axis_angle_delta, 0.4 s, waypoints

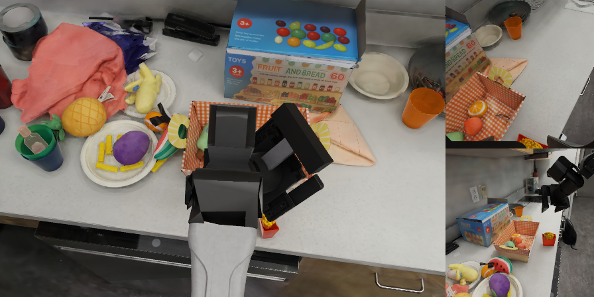R 435 -56 209, 54 -58 -61, -80 -58 -14, 69. Camera 156 -1 769, 50 6 -86, 13 -99 0

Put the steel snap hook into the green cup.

position: 3.6 0.5 -0.6; rotation: 0.04 0.45 0.89 28.0; gripper: 6.9
